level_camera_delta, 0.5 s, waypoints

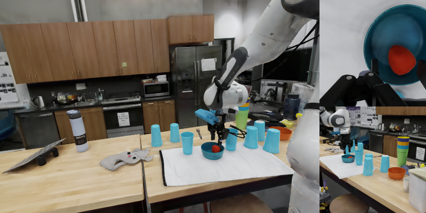R 265 400 741, -4 100 6, -33 -7 94, 52. Camera 494, -2 25 97, 100 9 0

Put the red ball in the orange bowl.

R499509519493507495499
